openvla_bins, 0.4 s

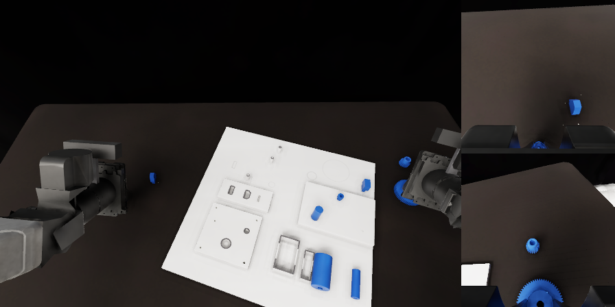R 403 81 602, 29 -19 94, 93 29 -22, 30. L -237 96 607, 7 -21 98, 100 7 -6, 11. Camera 559, -1 -59 -80

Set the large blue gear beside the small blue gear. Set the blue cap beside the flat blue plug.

129 126 128 129 128 128 154 128 126 127 130 128 127 92
